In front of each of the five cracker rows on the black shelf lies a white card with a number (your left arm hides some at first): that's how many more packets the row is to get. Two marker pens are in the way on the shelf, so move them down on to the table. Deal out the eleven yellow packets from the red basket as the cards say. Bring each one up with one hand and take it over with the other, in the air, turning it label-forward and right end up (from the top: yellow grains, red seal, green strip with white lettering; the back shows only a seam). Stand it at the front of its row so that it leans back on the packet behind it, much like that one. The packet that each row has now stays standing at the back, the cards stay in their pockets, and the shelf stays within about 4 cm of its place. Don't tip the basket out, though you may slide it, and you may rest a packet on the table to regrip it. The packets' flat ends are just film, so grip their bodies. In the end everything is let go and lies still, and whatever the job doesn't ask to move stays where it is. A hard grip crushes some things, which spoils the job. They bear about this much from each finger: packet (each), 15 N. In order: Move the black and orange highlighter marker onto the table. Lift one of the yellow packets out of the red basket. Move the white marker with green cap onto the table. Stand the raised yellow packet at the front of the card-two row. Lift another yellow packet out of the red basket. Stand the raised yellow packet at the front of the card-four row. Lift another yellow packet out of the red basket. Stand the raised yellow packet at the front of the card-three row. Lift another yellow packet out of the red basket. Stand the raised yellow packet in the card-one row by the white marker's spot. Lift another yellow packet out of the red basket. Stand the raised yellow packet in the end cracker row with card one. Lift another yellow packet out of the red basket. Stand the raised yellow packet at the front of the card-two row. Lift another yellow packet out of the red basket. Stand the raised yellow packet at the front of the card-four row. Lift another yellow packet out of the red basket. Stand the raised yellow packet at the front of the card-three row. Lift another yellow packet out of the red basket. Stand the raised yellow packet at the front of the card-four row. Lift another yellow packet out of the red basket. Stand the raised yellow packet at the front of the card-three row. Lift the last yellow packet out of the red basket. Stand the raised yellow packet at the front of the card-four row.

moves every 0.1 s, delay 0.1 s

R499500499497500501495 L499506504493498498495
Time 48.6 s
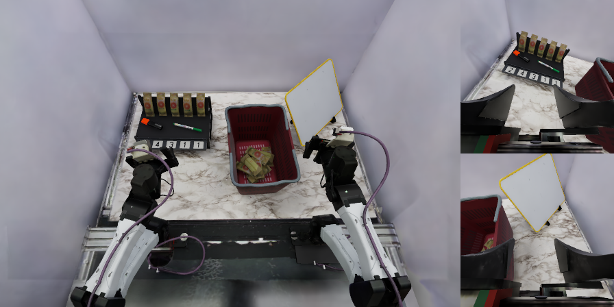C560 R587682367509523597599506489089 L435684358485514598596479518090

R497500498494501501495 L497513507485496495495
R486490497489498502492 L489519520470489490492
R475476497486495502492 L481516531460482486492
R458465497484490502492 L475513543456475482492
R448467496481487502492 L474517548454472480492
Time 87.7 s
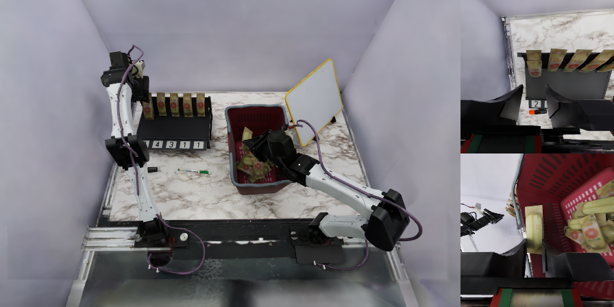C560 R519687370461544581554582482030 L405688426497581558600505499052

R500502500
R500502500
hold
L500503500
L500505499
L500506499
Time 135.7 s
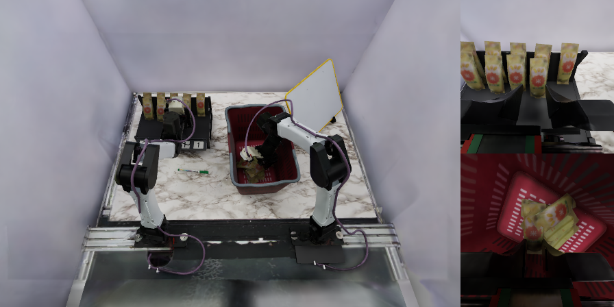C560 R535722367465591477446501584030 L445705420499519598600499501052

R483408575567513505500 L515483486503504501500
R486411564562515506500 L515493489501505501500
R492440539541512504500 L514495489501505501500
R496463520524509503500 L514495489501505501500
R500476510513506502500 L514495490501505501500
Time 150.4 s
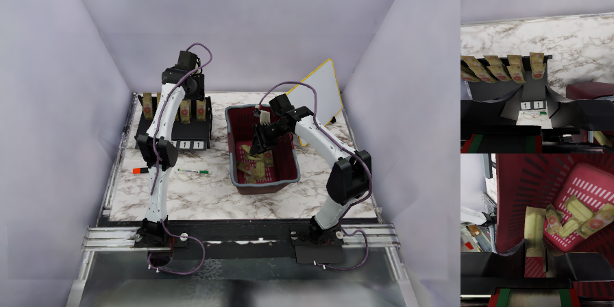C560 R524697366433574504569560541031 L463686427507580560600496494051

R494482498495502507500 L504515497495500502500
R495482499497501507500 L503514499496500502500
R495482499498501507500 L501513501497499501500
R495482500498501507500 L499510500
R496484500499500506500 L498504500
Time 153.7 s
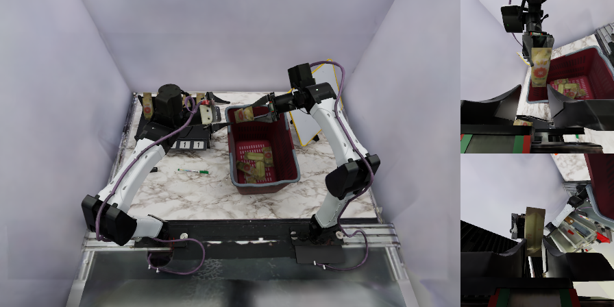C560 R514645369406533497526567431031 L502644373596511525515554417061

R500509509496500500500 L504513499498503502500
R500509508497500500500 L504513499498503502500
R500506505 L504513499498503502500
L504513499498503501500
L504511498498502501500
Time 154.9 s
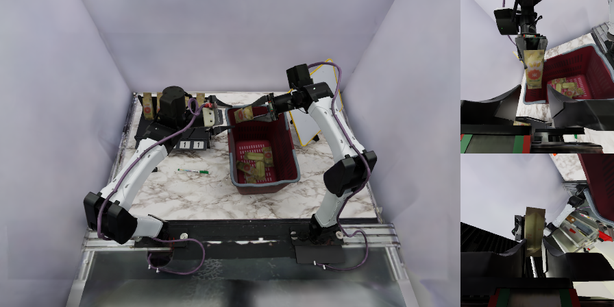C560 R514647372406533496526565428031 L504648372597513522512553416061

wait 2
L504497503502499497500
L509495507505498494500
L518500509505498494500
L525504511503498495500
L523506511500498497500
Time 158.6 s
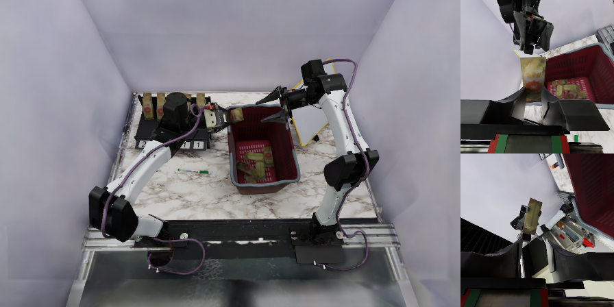C560 R526648374407537500531577445052 L502654377596509528520549415031

R497585516554474483500 L416542549485462496500
R496586518556472482500 L414544549485461495500
R498584519556469481500 L413540545487461494500
R499584520555468481500 L412537542489462493500
R500581521554466480500 L410538540490462493500
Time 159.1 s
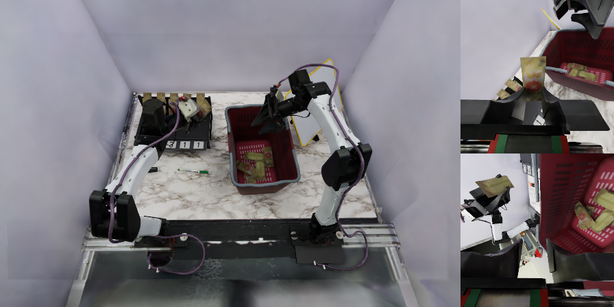C560 R525673376415552500552585508052 L472670393575517564558529424031

R501581522553465480500 L409542539490461493500
R502579523551463479500 L408543536490461492500
R503577524550462479500 L407541534492461492500
R502574525549461479500 L405536532495461492500
R502573525547460478500 L403533531497461492500
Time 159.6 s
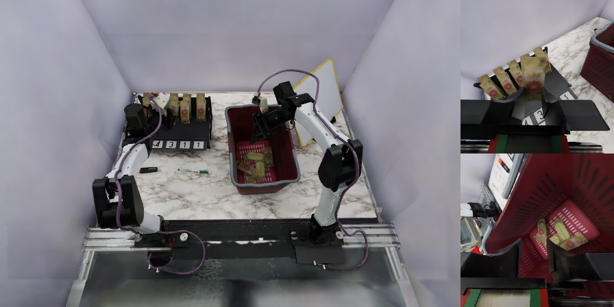C560 R525697380426568502548550572052 L439686406543525587588512454031

R501569522542462480500 L408533528498463493500
R500564520537465481500 L411531526499465494500
R500555514525474486500 L429523525501472496500
R500547509516482490500 L445513525504479498500
R500536504507490494500 L466502520506487501500
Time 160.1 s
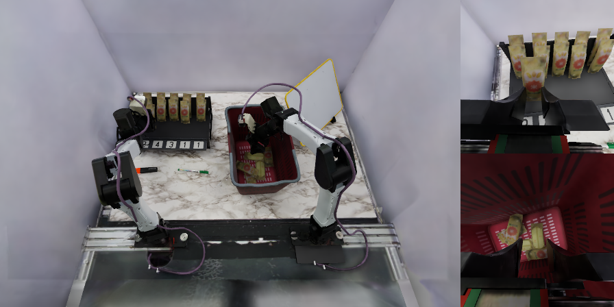C560 R525717384438578505515505599052 L410706415508535593600498492031

R501529500501495495500 L480496515507493502500
R500522498499498496500 L486491509507495503500
R501519497498499496500 L488487507507496504500
R501518497497500496500 L488487506506496504500
R501518496497500496500 L488488505506496504500
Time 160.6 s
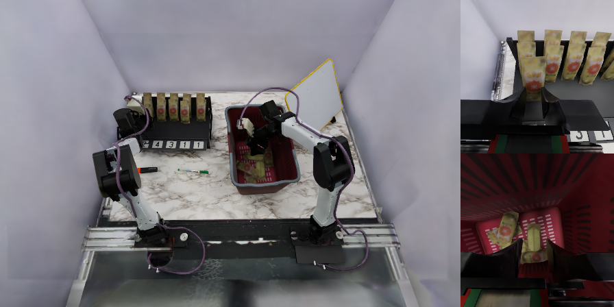C560 R525720384439579505511502599052 L408708417506535594600496495031

R501517496497500496500 L488488505505497504500
R501517496497500496500 L489490504505497504500
R501516496497500496500 L490491503505497503500
R501512497498500497500 L491493502504498503500
R501505499 L493496501502498502500
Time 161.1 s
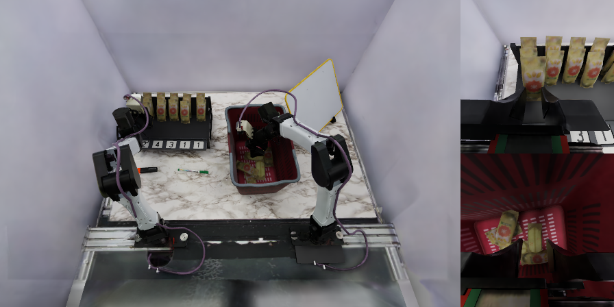C560 R525724384441581504511504599052 L406705418504531595600498497031

L496500499
R500498501 L499502499
R499498501 L501503499
R499498501 L501503499
R499498500 L502503499
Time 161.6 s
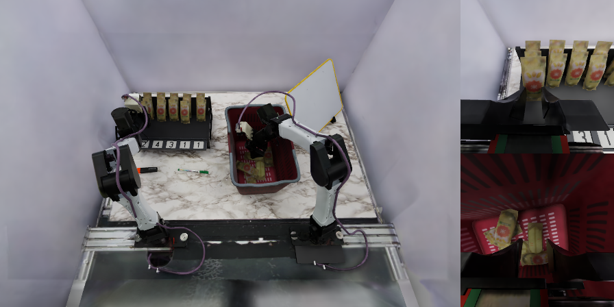C560 R525725383442581503511504599052 L405704419502529596600500498031

R500498500 L501503499
R500498500 L501503499
L501503499
R500498500 L501503499
L501502499
L501502499
R498502502501500501500 L503504503
R497505505502501502500 L504505507500501500500
R496515505 L504511514
R497525504501502502500 L502513521500502501500
R498529501499502501500 L502511522499502502500
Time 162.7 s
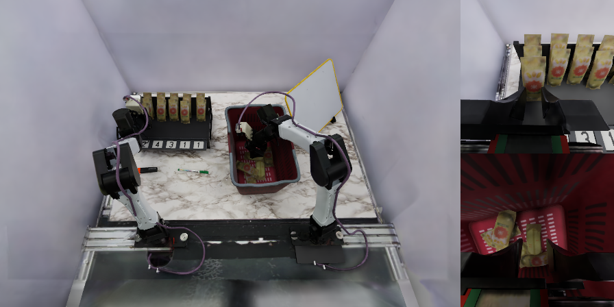C560 R525727384441580506511501599052 L404710420502533594600499498031

R499530499497502500500 L504508520498502502500
R499523498497502500495 L506503513496502502500
R499516498497502500495 L508503509494502501500
R500509498498501500492 L507502506494502501500
R499506499498501500492 L507502505495502500500
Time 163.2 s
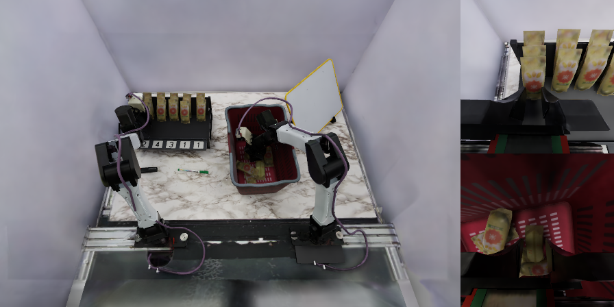C560 R525734384441581505512503599047 L403713425502536593600501498031

R500506498497501500492 L507502503497502500500
R500506498497501500492 L508500503
R500506498497501500492 L508499503
R500506498497501500492 L508498503
R500506498498501500492 L507498503499501500522
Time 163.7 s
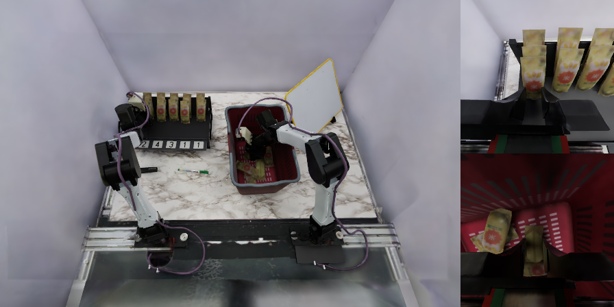C560 R525734384441581505512503599034 L403714425502538592600501497031

R500504498498501500492 L507498503499501500522
R500504499498501500492 L508498503500502500517
R500504499498500500492 L508498503
R500504499498500500495 L507498503
R500503499499500500506 L505498502
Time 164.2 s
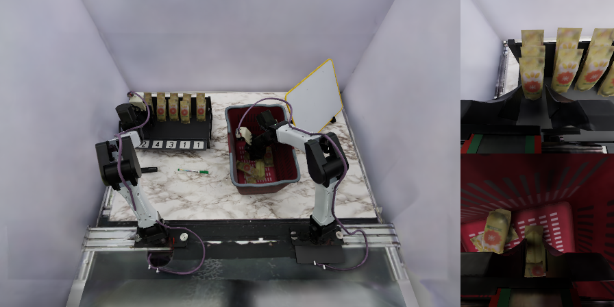C560 R525735384441581505513503599030 L404714426502538592600501497052

R500502499 L502499501
R502492498 L502499493499501499500
R504483498499498501500 L503498486499502498500
R506470493496500501500 L503491473498503498500
R507456489493502502500 L503484461498503498500
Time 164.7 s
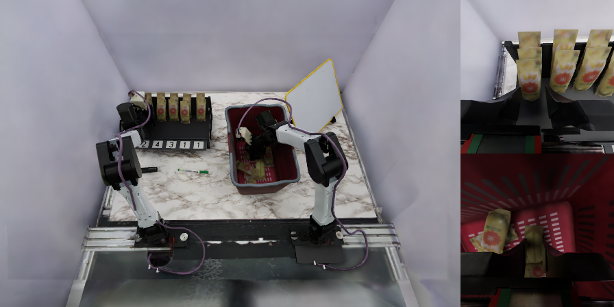C560 R525735383441581504513505599030 L405714426504539592600501496052

R505443486487510504500 L502472451
R504430486483519506500 L498461449
R502424484474533508500 L493465462504499500500
R500423480466542509500 L492477474503497500500
R498427476461547508500 L493493487501497499500
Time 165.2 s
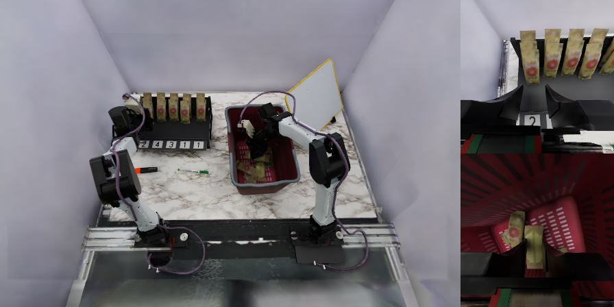C560 R525723379439579496530527592030 L406703413505538592600500494052

R498432475457548507500 L494503492499497499500
R498434478460544506500 L494504492499497498500
R499432483465541507500 L494504492499497499500
R501442491479528506500 L494504492499497499500
R502452497492517505500 L494504492499497499500
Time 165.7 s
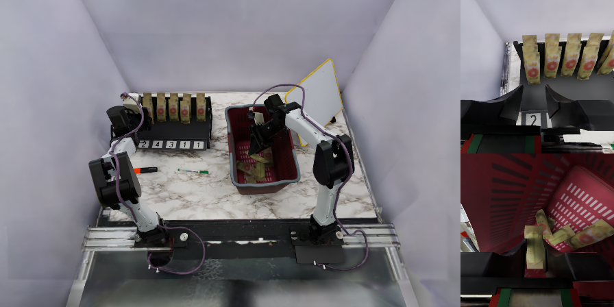C560 R524708372434574492565563542030 L406701412505537593600501494052

R502462499501508504500 L494504492499497499500
R502469500504504503500 L494503492499497498500
R503471500506502503500 L494503492500497499500
R503471500506501503500 L495501494
R503472500507500503500 L498496497
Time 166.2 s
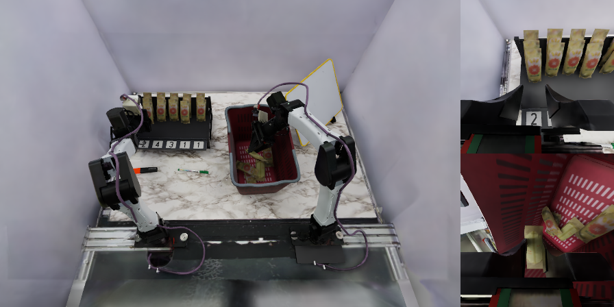C560 R524704372433573493569566529030 L405704411504539592600500496052

R503472500507500503500 L500490501
R503474500507500503500 L500488502503500500500
R502480500506500503500 L500491502
R502489501504500502500 L500495503
R501500501 L500498503
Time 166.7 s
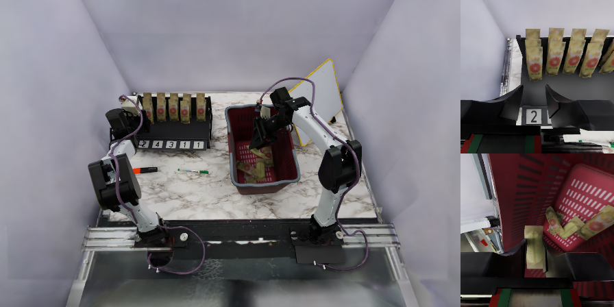C560 R524696372430572498567566533030 L404703410503539592600499497052

R500506501 L500498503
R500507501 L500498503
R499507501 L500498502
R499507501 L500499502
R500507501 L500499502
R500506501 L500499502
R499506501 L500499502
R500506501
R500506501
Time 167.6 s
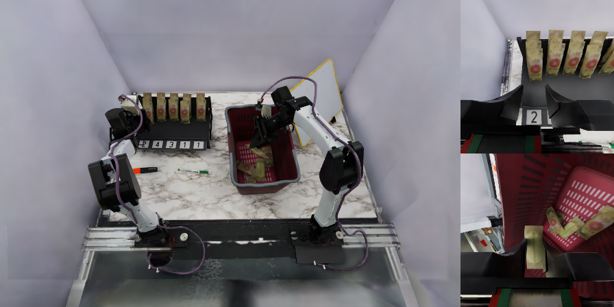C560 R525696372430571498567567533030 L404702410502538593600500498052

R500504500 L500503500
R500502499 L501503500
L500503500
L500503500
L500503500
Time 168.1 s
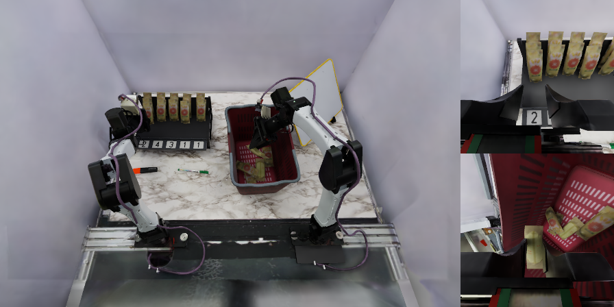C560 R524697372430571498567567533030 L404702410503537593600500497052

L500503500
L500503500
R497498498495503501500 L511499497500504501509
R495496496490506502500 L523494495501507502509
R489485494479513505500 L547482485505515504507
R483474492469519508500 L569471474508521506500
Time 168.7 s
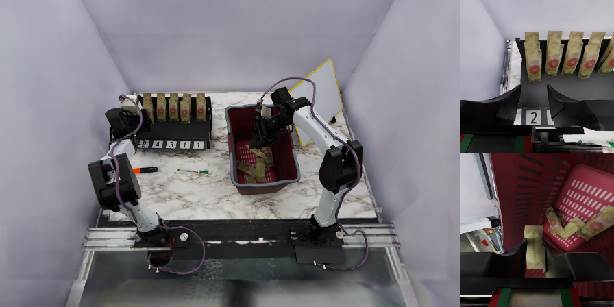C560 R524697372430571497567568530030 L405702410505537593600499495060

R478462492460525511500 L588459463512528508500
R476451493455528512500 L593451460515530509500
R475446494451527512500 L590454458516530509500
R474445495449526512500 L587463456515529508500
R475447497447523510500 L585470454515529508500
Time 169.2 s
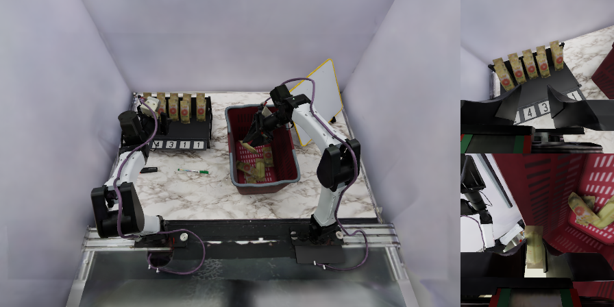C560 R516685370419558489559577477030 L439682399535520591592512462060

R476450497446521509500 L583469452516529508500
R478452499450517508500 L581468450518529508500
R481456500453514507500 L579467449519530507500
R485465499465509505500 L577465447520529506500
R488474498475506503500 L574463446521529505500
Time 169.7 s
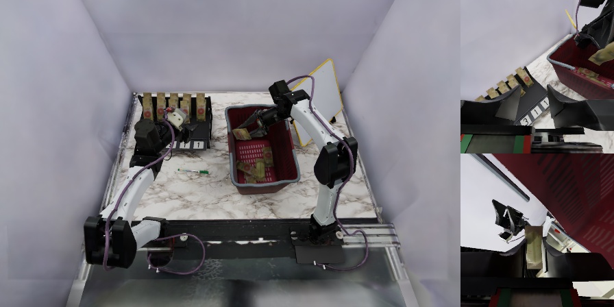C560 R510673371412544483543560433030 L467668384564505577573529437060

R493482496485503502500 L571469446520528504500
R496485496492501501500 L568473447519526504500
R498486495495500501500 L558478456516521503500
R499485495497500501500 L551481465513517502500
R499486495497500501500 L533485481509509500500
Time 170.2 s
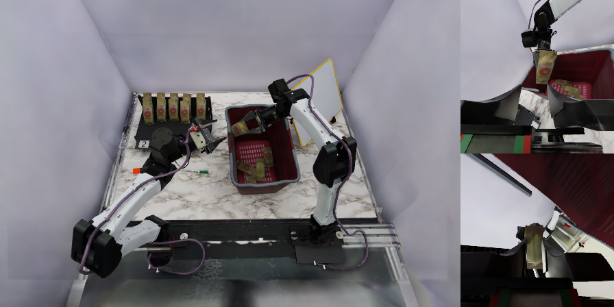C560 R509670372411541482540552424030 L495657365588495548545545423060

R499487495497500501500 L523492494505504500500
R499487496497500501500 L512501500
R499486496497500501500 L506502502
R499486496497500501500 L502500501
R499487496497500501500
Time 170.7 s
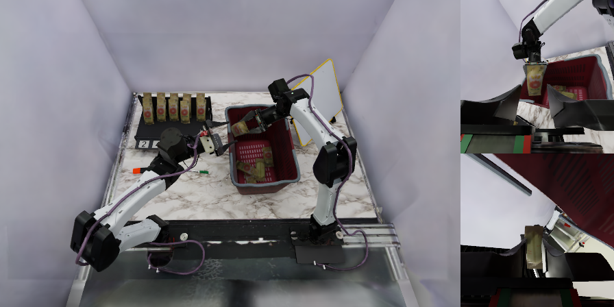C560 R509669372411541482540552424030 L503655362591493540538549422060

R499489496
R499493496
R499496497
R499498498
R499498498
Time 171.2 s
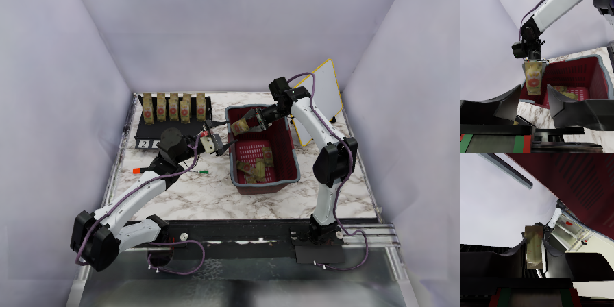C560 R509666371410540481539550422030 L503655362591492541539550423060

R499499499
hold
hold
hold
hold
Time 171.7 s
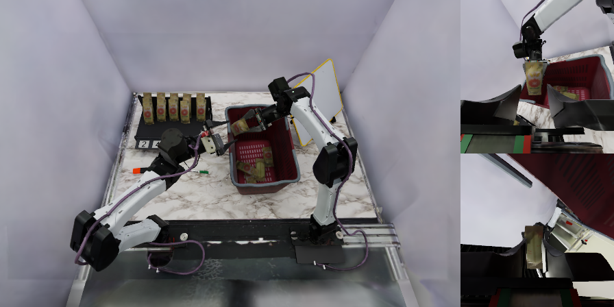C560 R508666371410540480539550422030 L503655363590492542540550424060

L504500504500500500500
L508499509501498499500
L516500514
L522500519
L521498517
L517496513501499499500
L509493507502499499495
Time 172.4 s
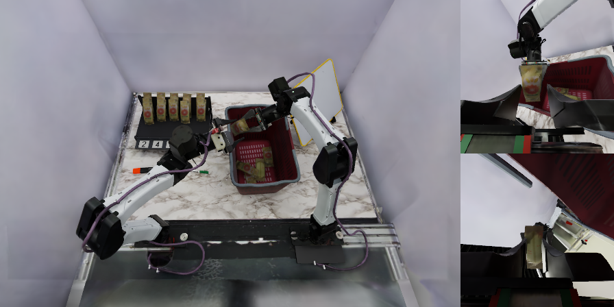C560 R508666371410540480539550422030 L510658367590494543540550423060

L504491504502500499495
L501493503502500499495
L501495503501500499492
L501496502501500499495
L501496503501500499492
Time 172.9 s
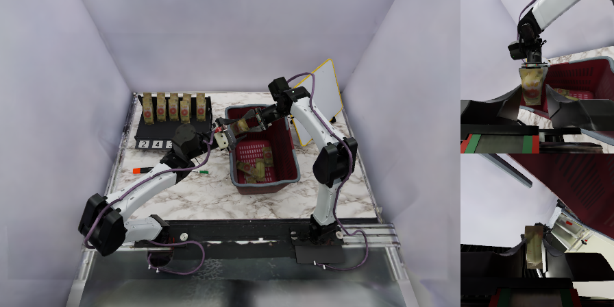C560 R508666371410540480539550422030 L511657367590493543540550423052

L501496502501500499492
L501497502501500499495
L500499501500500500492
L500500501500500500492
L500500500500500500492
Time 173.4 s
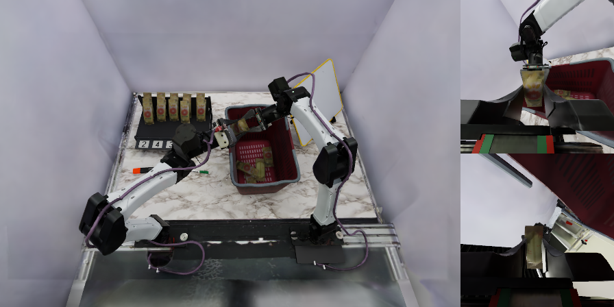C560 R508666371410540480539550422030 L512656368590492543541551424040

L500501500499500500492
L499501500499500500492
L500501500499500500492
L500501500500500500492
L500501500500500500495
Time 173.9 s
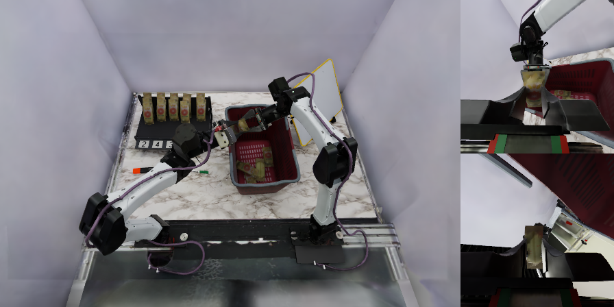C560 R508666371410540480539550422030 L512655368590492543541551424031

L500501500500500500495
R502500500501500500522 L499502498499501500506
R505500500502500500522 L498503496
R512500499500499500518 L496506494498502501500
R519500500499499500500 L495509492496503501500
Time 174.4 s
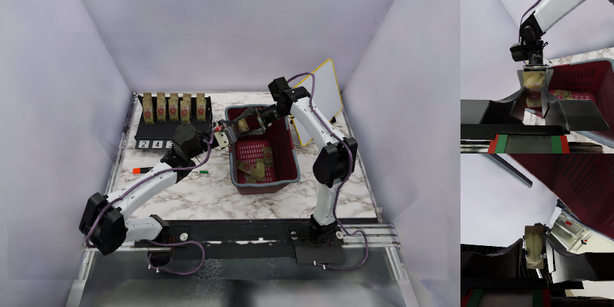C560 R508666371410540480539550423051 L512655368590492543541551424031

R530503506501499497500 L487512491495502501500
R539509514502500494500 L479514491494500501500
R533526517510499488500 L462521507489491500500
R523546514516498481500 L452528522485483499500
R516568506523496470500 L439541541479476499500
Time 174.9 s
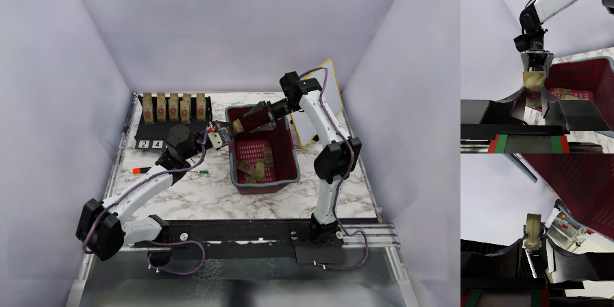C560 R518663374411544484541557428052 L505656368589491545544549424031

R515580504529495462500 L430555552474471499500
R518583501534493458500 L424555554473468497500
R521576500538491457500 L422552553474467495500
R527570503540490457500 L422552548474468493500
R531569506539489456500 L420552546475468492500
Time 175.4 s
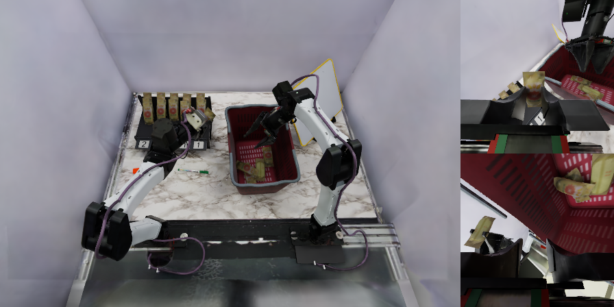C560 R522687370437577494569553450052 L478667388566501575571531437031

R535568509537489456500 L419552543477468491500
R537566511536489456500 L419549541479468491500
R537563509533489458500 L419542540482468490500
R536558507532489460500 L418535539484469490500
R529550505525491468500 L419531538488470491500
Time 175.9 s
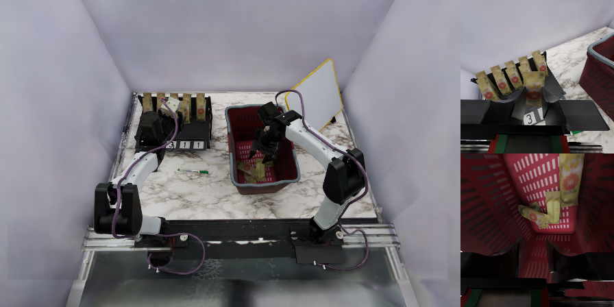C560 R531712363480596518596523484052 L444687406528521594595509469031

R523544504520493475500 L421531537490471491500
R515533505512497484500 L437530532493477493500
R511526505507499490500 L450527529495483495500
R509517506505501494500 L471516521498490497500
R509515505503501494500 L485505516501495499500
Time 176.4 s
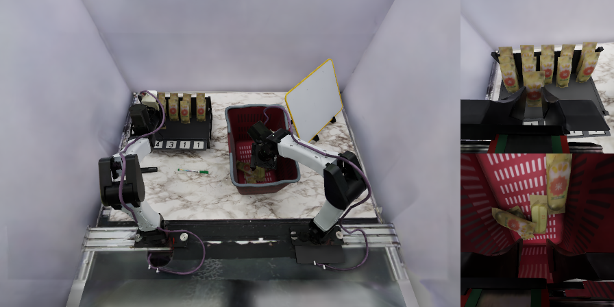C560 R534722360493596527599509494052 L423700417505532595600501495031

R510514503503501494500 L494496509503498499500
R511513503502501494500 L497492505503499500500
R511513503502501494500 L497493503503499500500
R511512503502501493500 L497494503
R511512503502502494500 L497495502
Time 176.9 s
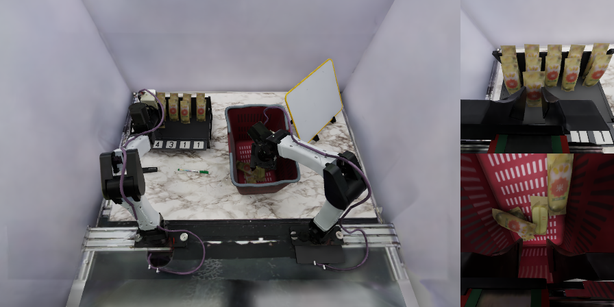C560 R534723360492596527599510494052 L421701420503532595600500497031

R511512503502502494500 L497495502
R510511503502501494500 L497495502
R507508503502501495500 L497495502
R504505504502501497500 L497496501
R502504502 L498498501
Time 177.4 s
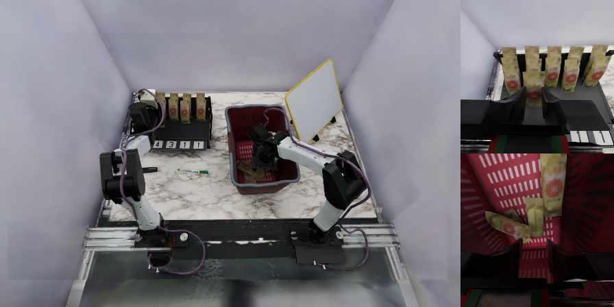C560 R536725361496595529600506493052 L421701420503531595600500497031

R501503500 L498499500
R500502499
hold
hold
hold
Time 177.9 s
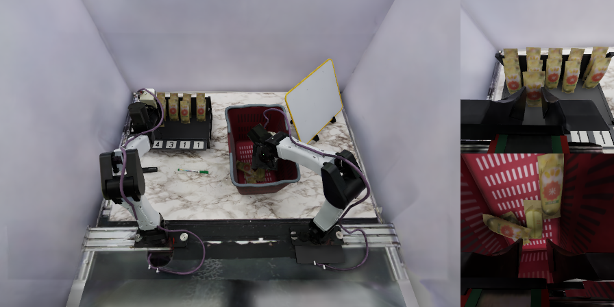C560 R537726362498595530600504493052 L420700420502530595600500498031

hold
R497503501 L503502504500502499500
R495507504501500502500 L506502508501504499500
R494517505502500502500 L507508516501504498500
R494525505503500502500 L507513521501505498500
R496527503502500501500 L508518519498505499500
R497524502501500500500 L509520514495505499500
R496515502501500500495 L507516507493503501500
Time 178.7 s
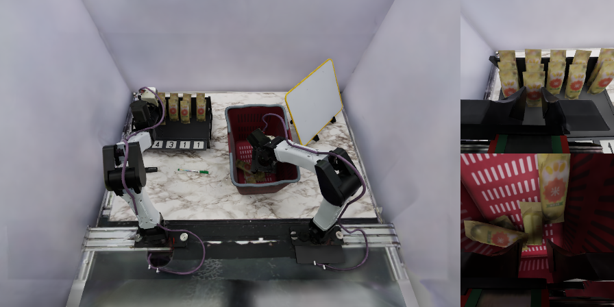C560 R537735361499596530600503493052 L420705427504531595600499496031

R497507502501500500495 L506513504492502502500
R497501501501500501492 L506512501491502502500
R499499501501500500492 L504514500492501502500
R499499501501500500492 L505514498493502502500
R500499500500500500492 L505513497494502502500
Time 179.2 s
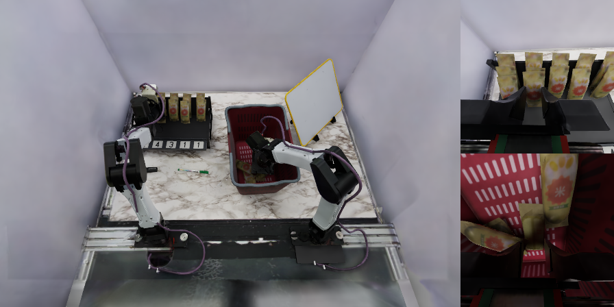C560 R537737361499595530600503493041 L419705430504534594600499496031

R500499500500500500492 L505512496495502502500
R499499500500500500492 L505512496495502502500
R499499500500500500492 L505512496495502502522
R500499500500500500492 L505512497495502501522
R500499500500500500492 L505512497495502501517
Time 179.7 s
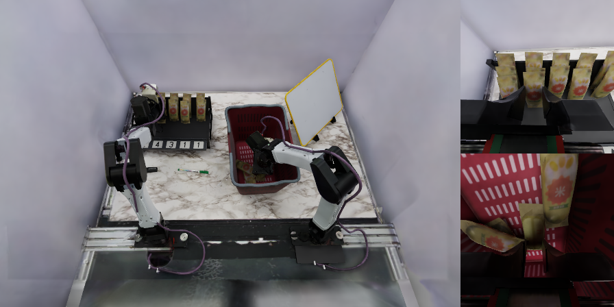C560 R537737361499595530600503493031 L419705430504535594600499496051

R500499500500500500492 L505510497496501501500
R500500500500500500495 L505507498
R500499500500500500506 L505502499
L505501499
R501491499 L503498493500502499500
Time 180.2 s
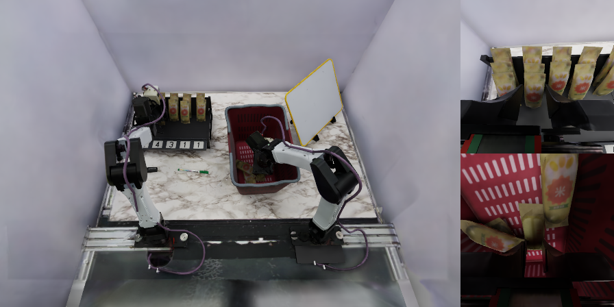C560 R537737361499595530600503493031 L420708429504538592600500495052

R502483498 L501497487499502499500
R500470494497499502500 L501491473
R498456493496498504500 L500485460498502499500
R483437493498493516500 L498471452500501498500
R471425492500487526500 L496457454504500499500
